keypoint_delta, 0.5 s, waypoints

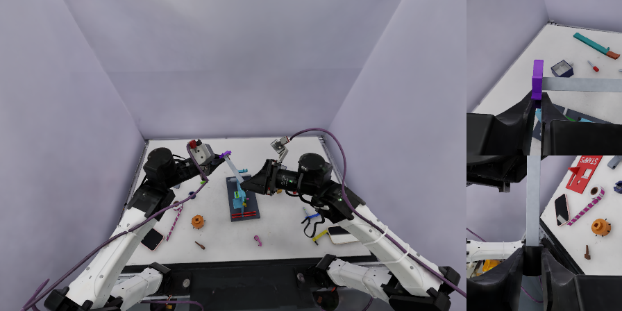R 39 492 275, -91 21 35, 37 78 50, 20. L -38 476 361, 85 4 52, 50 26 -83, 8. Camera 878, 0 79 62, 100 0 0

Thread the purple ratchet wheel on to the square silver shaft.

R500500497506511508498492496 L497497501493497511500501498
